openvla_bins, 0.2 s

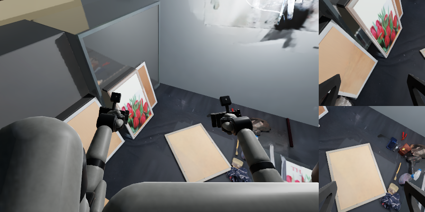R 324 56 811, 10 -6 99, 98 -16 -11, 89. L -223 39 806, -13 -9 99, 98 16 14, 89. Base. Camera 1239, 0 -69 -72

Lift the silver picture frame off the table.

128 128 128 128 128 128 252 128 128 128 128 128 128 252 134 123 131
